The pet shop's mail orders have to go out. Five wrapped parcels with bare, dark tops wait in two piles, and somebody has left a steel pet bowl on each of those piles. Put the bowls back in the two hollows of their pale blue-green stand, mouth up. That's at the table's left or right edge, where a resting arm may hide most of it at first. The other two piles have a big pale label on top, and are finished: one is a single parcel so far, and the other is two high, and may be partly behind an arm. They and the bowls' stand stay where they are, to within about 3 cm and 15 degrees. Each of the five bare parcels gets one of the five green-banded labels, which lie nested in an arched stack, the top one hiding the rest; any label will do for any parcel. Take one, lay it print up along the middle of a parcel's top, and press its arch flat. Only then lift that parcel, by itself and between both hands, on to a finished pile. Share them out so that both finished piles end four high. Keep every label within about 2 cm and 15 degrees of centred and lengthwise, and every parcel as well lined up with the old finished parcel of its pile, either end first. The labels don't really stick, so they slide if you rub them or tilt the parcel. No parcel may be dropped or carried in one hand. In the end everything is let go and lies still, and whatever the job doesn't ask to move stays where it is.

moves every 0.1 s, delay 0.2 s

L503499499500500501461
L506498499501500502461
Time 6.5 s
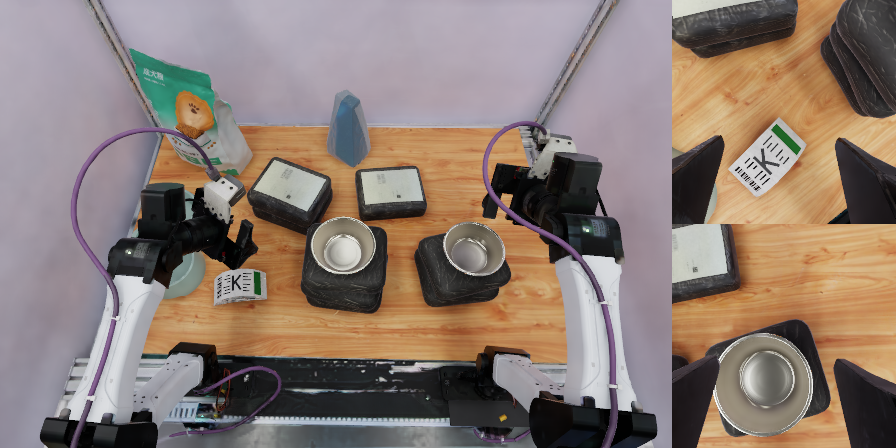C559 R581669363501563577599511490085 L445682354552563558577496437085

L517496496502501504472
L525493495503501506500
L533488494505500507500
L535483496507497507500
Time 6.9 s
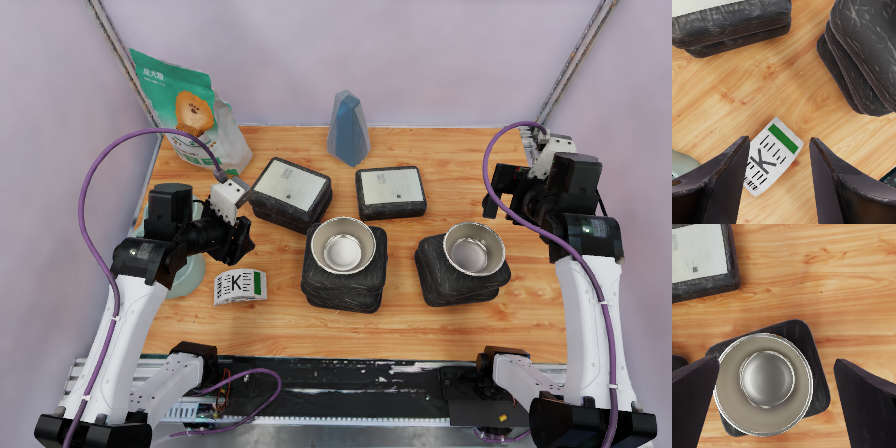C559 R581669363501563577599511490085 L449683353551565556575497434046

L529480502507495505500
L529479505508493504500
L530479506508492504500
L535480504508492504500
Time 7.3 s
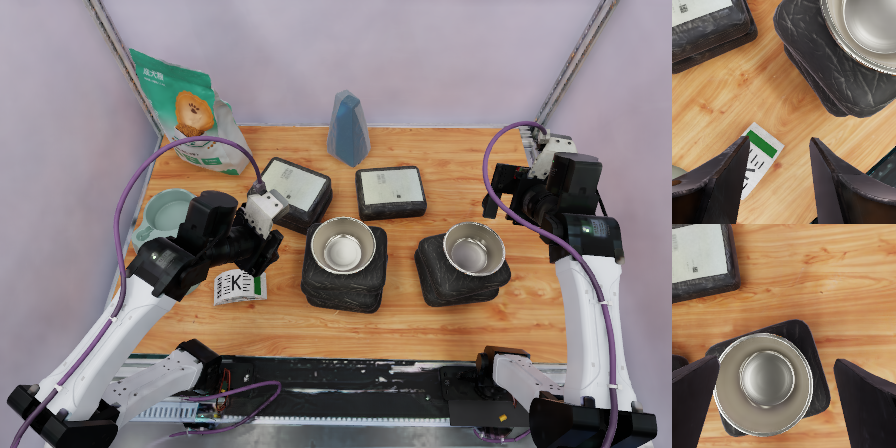C559 R581669363501563577599511490085 L461681347551568554569505428046

L540479502508494504500
L538479502508492503500
L537478501508492503500
L523481503506492501500
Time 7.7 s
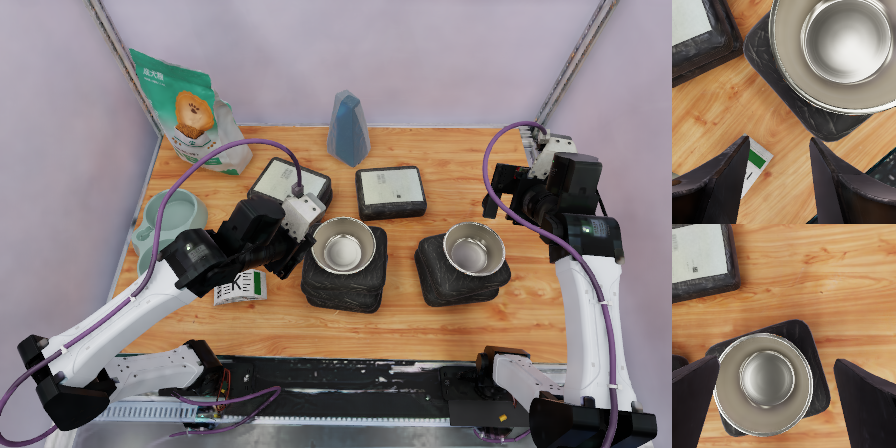C559 R581669363501563577599511490085 L475679345546570555568513427046

L523485502506493502500
L525488501505494503500
L535487497506495504500
L528489497505497502500
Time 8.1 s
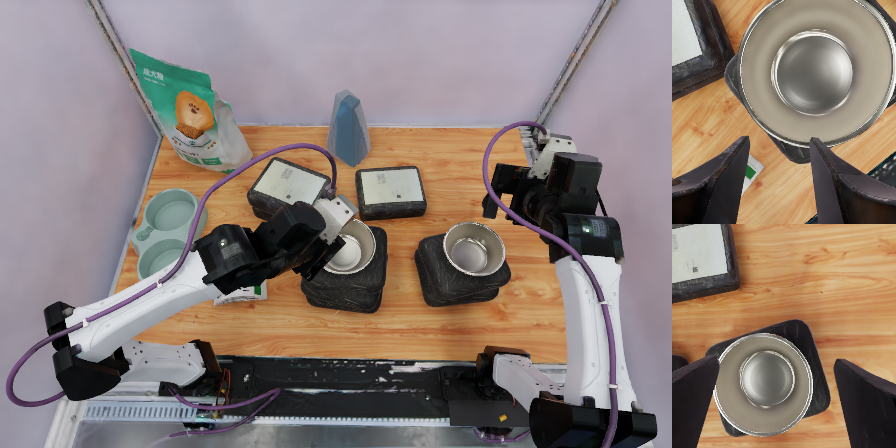C559 R581669363501563577599511490085 L485676344542570558568519429046

L526492498505496503500
L524492499505495503500
L531490499506496503500
L528493497505497502500
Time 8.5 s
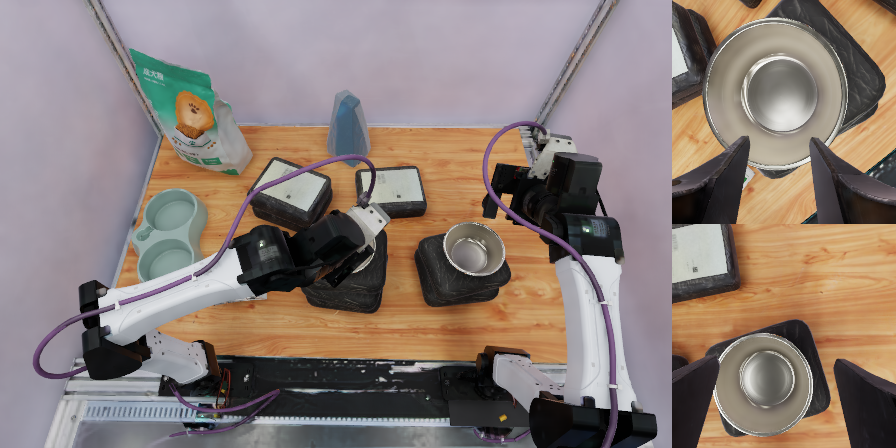C559 R581669363501563577599511490085 L496675341539570560566524429046

L519497499505496503500
L513496501505496502500
L513494501505496502500
L512495500504497501500
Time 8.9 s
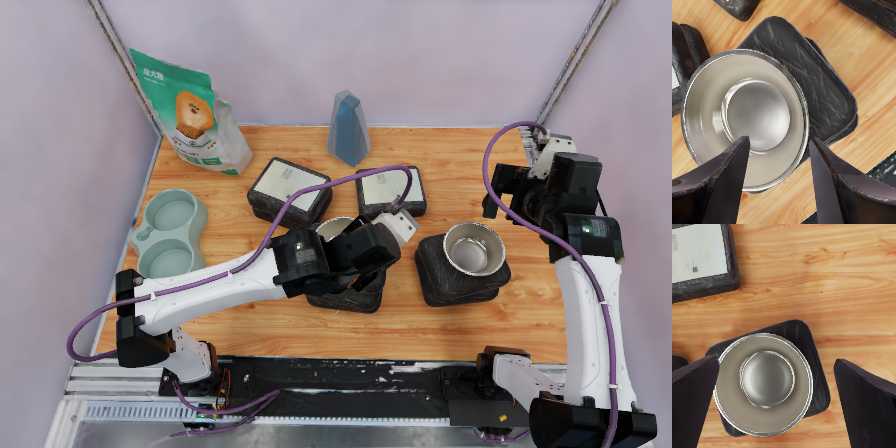C559 R581669363501563577599511490085 L505676339536571561565528429046

L510495501504497501500
L507495501504497501500
L505494502504497500500
L505495502504498500500
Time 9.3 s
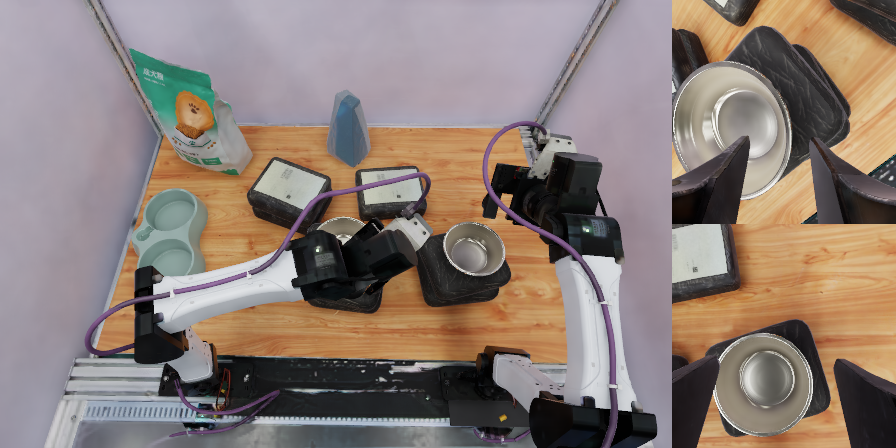C559 R581669363501563577599511490085 L510677339534571562564531430046

L505497502504498501500
L506498502504498501500
L505497502504498500500
L502495502504498500500
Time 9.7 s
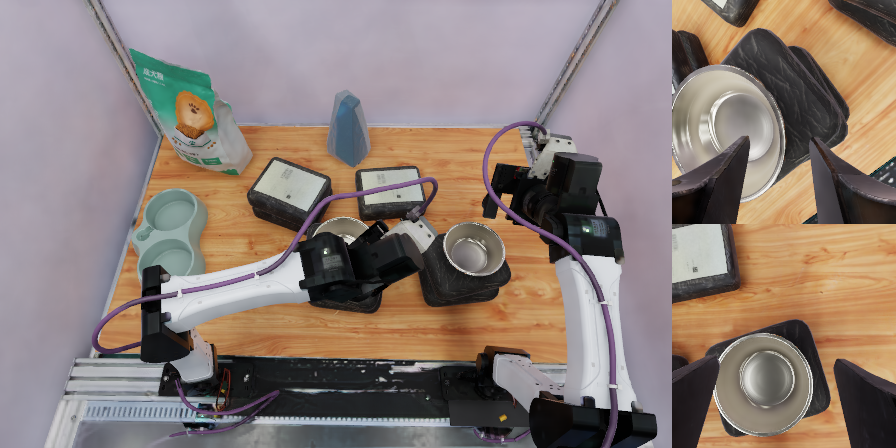C559 R581669363501563577599511490085 L511678338533571563563533430046

L500492503503497499500
L500491504503497498500
L500492503503498498500
L500492503503498498500
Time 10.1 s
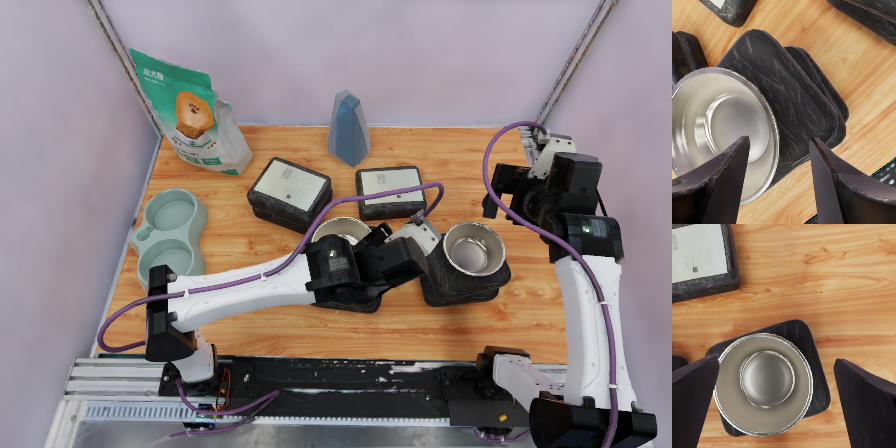C559 R581669363501563577599511490085 L512679338532571563563534430046

L500493503503498499500
L501493502502498498500
L501495501
hold
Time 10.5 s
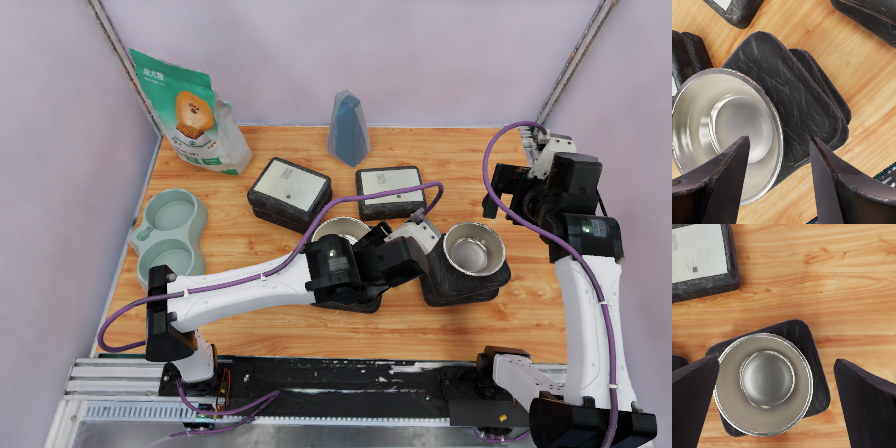C559 R581669363501563577599511490085 L512677339532569565564535432046

L499502500
L500502499
L500502499
L500502499
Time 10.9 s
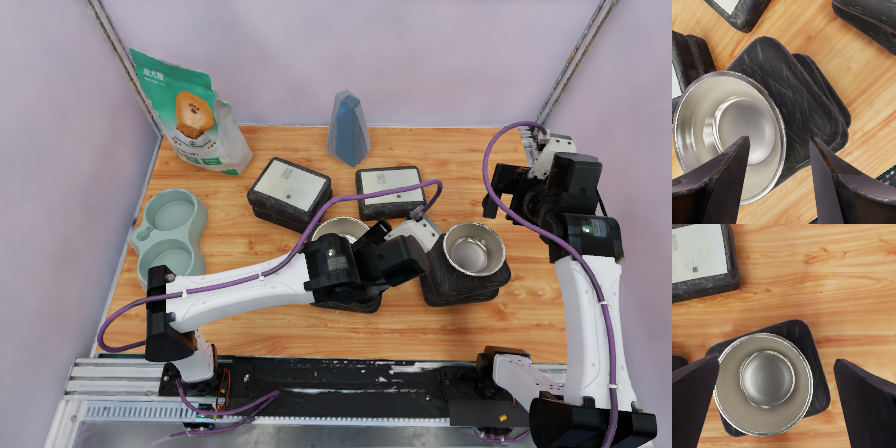C559 R581669363501563577599511490085 L512676339532568566565535433046

L499502500
hold
L500502500
L500502500
L499502500
L500502500
L500502500
hold
L500502500
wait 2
L499506501
L498509502
L496517505
L496519507
L497516508501501496500
L498506509501501494500
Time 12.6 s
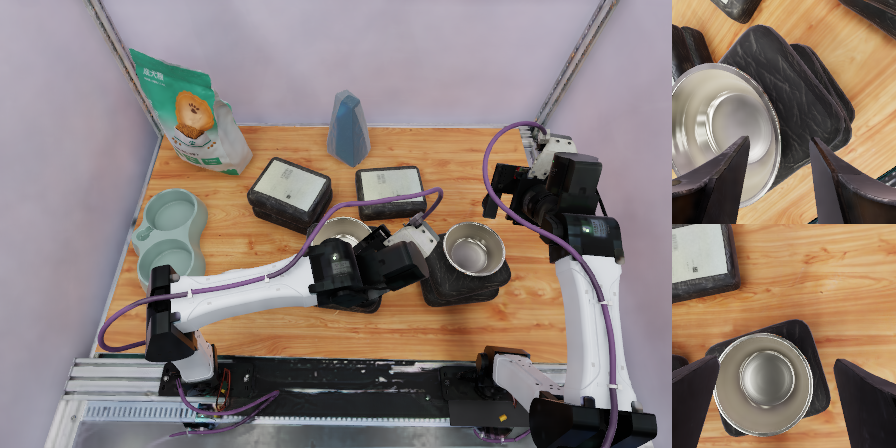C559 R581669363501563577599511490085 L511682339528570565564537432046

L501492508502501491460
L503486506501501491460
L503486504501501493469
L504488502500501493492
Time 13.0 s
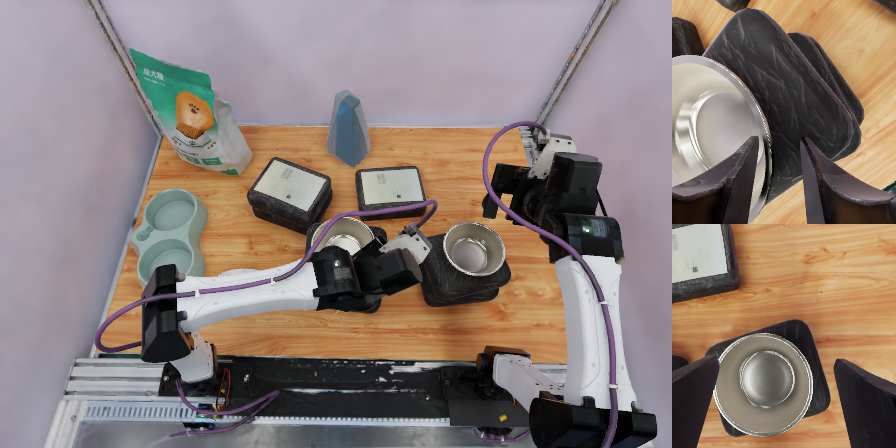C559 R581669363501563577599511490085 L509689340527571566563539433020

L502488502500501494493
L502486502500501494493
L501479501500501495493
L499473501500501496493
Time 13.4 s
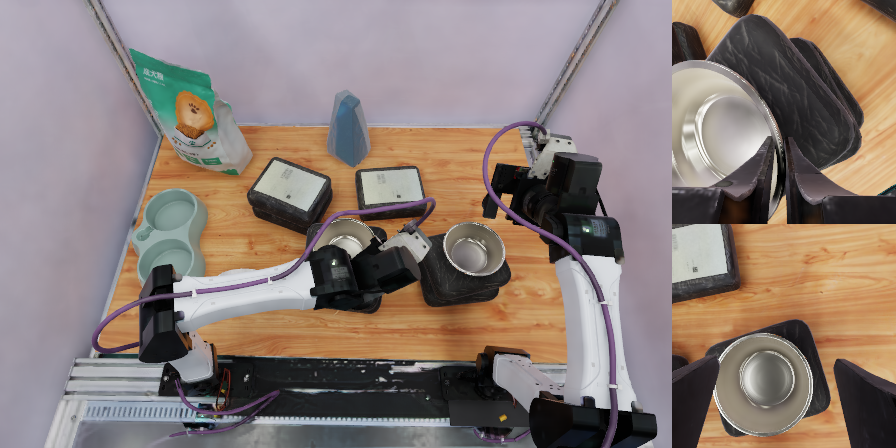C559 R581669363501563577599511490085 L509688341529570565563537432008

L491470502500501497493
L482469503
L465477504
L455482504
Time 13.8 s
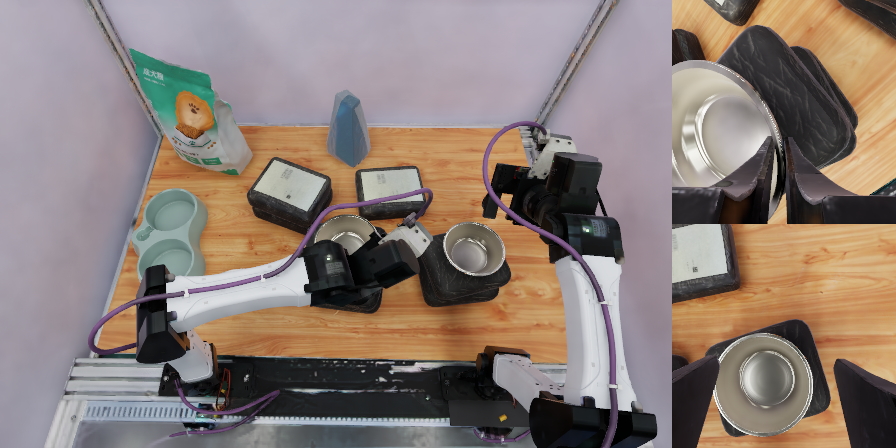C559 R581669363501563577599511490085 L510684341532569565564534432008

L456490503
L455496502499501501493
L457500503
L454503503499502502493
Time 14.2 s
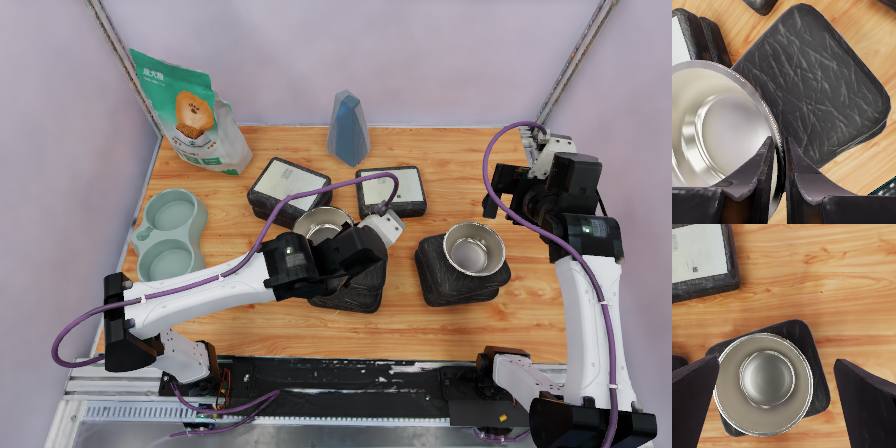C559 R581669363501563577599511490085 L498678343533568566566533433008

L467500502
L469501502
L469505502499503501493
L460511504499502502493
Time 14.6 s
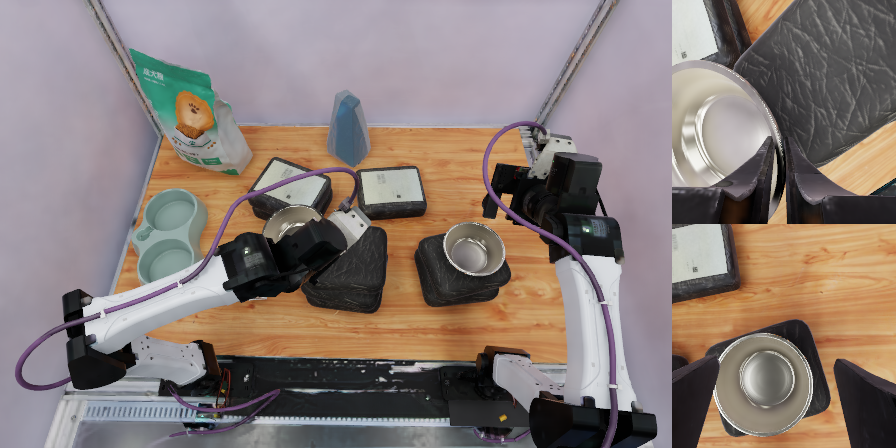C559 R581669363501563577599511490085 L484678344532568566567532433008

L470506503
L472505502500503499493
L473509502500504499493
L465516504499504500493
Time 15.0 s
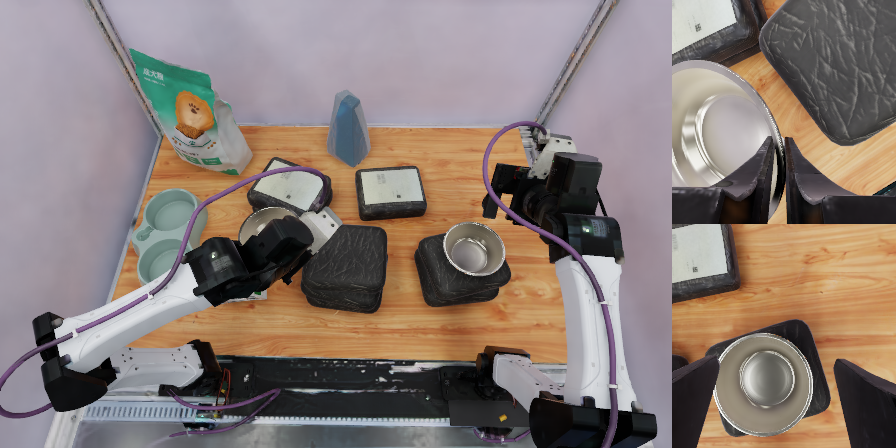C559 R581669363501563577599511490085 L472681345531569565568532434008

L474511503500504500493
L477508504500505499493
L478509504500506498493
L469515506500505499493
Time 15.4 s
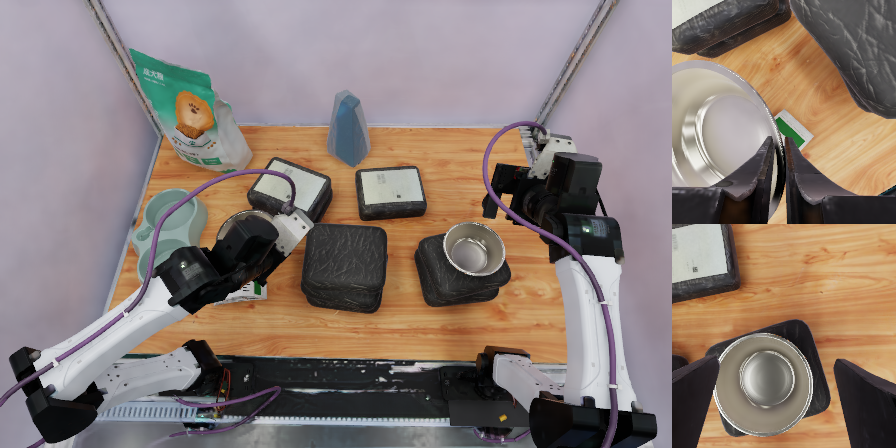C559 R581669363501563577599511490085 L460685346530570565568532434008

L477511504500505499493
L480509503501507499493
L481510504501508499493
L472515505500507499493
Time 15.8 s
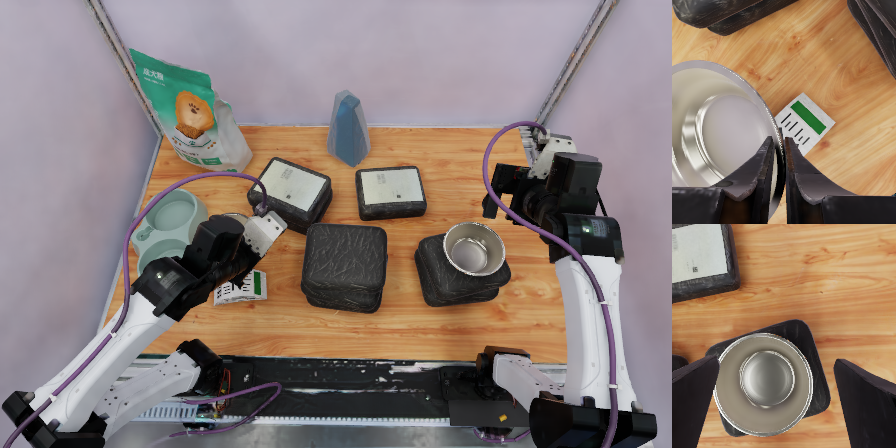C559 R581669363501563577599511490085 L448689347529570566570531436008

L479512505500507499493
L482510504501510498493
L482510504501512498493
L475513505501511498493
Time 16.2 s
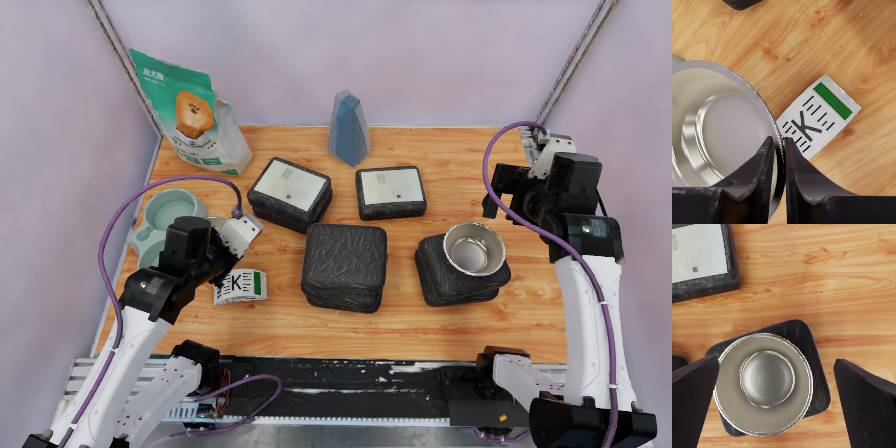C559 R581669363501563577599511490085 L437694348527570566572530438008

L482511504501510498493
L486512503501512498493
L484514503500513497493
L476518504499511497493
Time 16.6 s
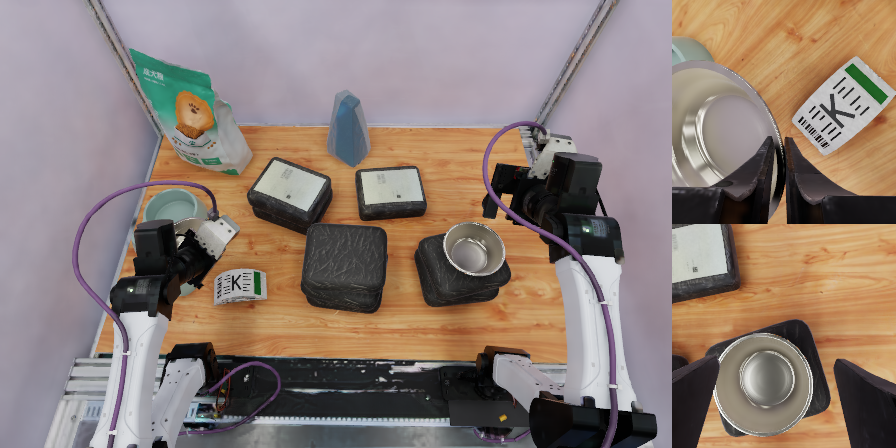C559 R581669363501563577599511490085 L425697350526569567573532439008

L482515503498510497493
L485515503499512496493
L484513503501512496493
L476514503501510495493
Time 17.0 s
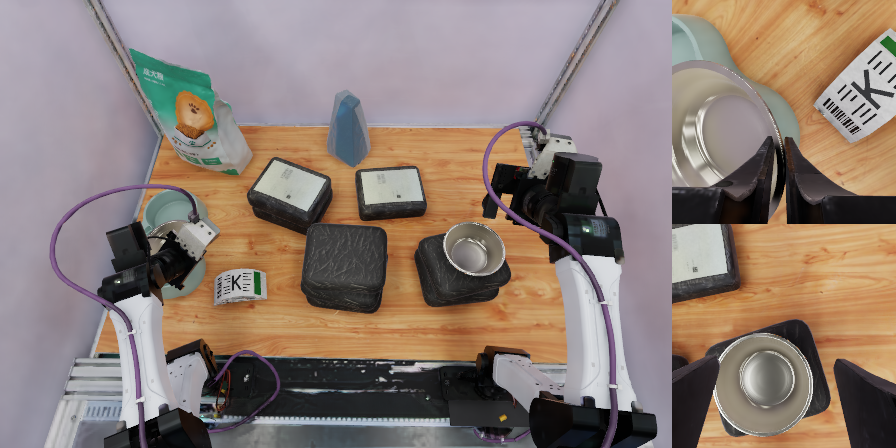C559 R581669363501563577599511490085 L415702351526571566572531438008

L477517504501509496493
L485515505502510496493
L492510507504510496493
L498502507506508497493
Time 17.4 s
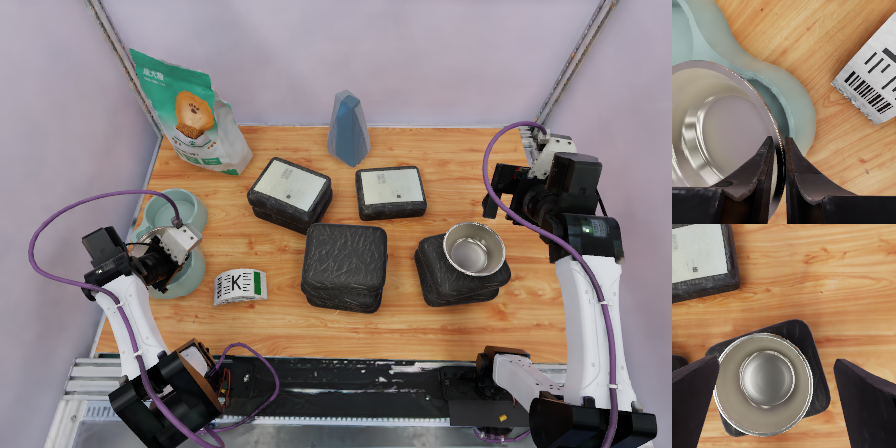C559 R581669363501563577599511490085 L404709351529573562571527435008

L503503507506507496493
L506505506505506496493
L507509505504505495493
L507511504503504494493
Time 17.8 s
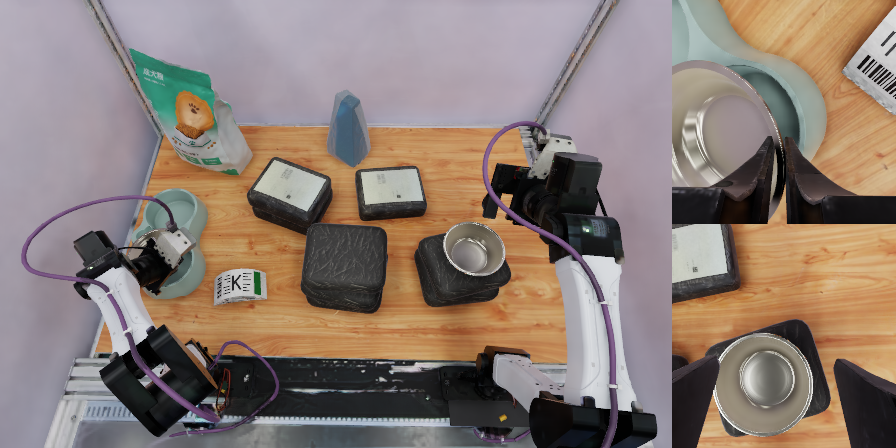C559 R581669363501563577599511490085 L401712352531573561568528432008

L507509504503503495493
L507505504503503495493
L507504504503503495493
L508505504503503495493
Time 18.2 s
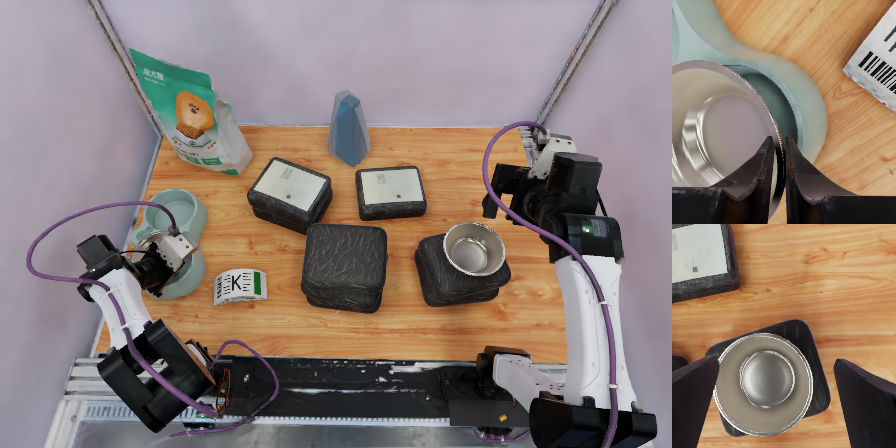C559 R581669363501563577599511490085 L401716352531573561567528432008

L508507503502503494493
L509505503502503494493
L508502503502502494493
L508500503503502494493
